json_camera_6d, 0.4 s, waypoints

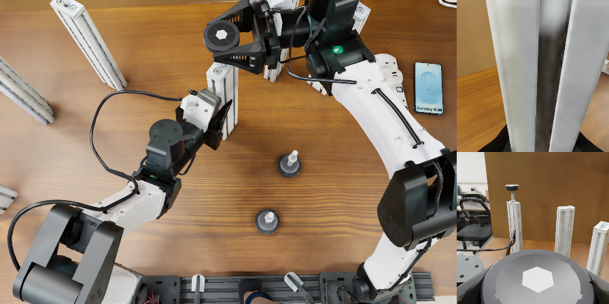R -18 -178 617, -99 16 -4, -17 -93 32, 57. L -13 -108 807, 56 -71 42, 82 53 -19, 30. Camera 911, -2 -31 -95
{"right": {"position": [-0.018, -0.178, 0.617], "rotation": [-0.016, -0.325, -0.946, -0.167, -0.932, 0.323], "gripper": 0.057}, "left": {"position": [-0.013, -0.108, 0.807], "rotation": [0.092, -0.455, -0.886, 0.825, 0.533, -0.188], "gripper": 0.030}}

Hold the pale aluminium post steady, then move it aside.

{"right": {"position": [-0.018, -0.174, 0.632], "rotation": [-0.020, -0.334, -0.943, -0.156, -0.930, 0.332], "gripper": 0.044}, "left": {"position": [-0.013, -0.108, 0.807], "rotation": [0.090, -0.455, -0.886, 0.826, 0.532, -0.189], "gripper": 0.014}}
